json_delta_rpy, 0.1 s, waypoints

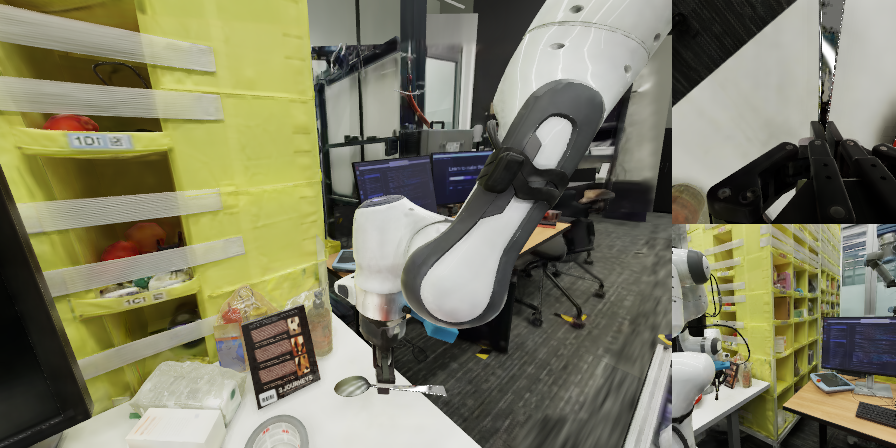R 368 298 82, 0 1 -100, -76 65 0, 8. Camera 112 555 490, 79 -55 -27, -58 -81 -6

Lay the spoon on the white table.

{"arm": {"position": {"x": -0.6, "y": 23.5, "z": -46.7}, "rotation": {"roll": -0.1, "pitch": -0.1, "yaw": 0.7}, "grip": 0.00}}
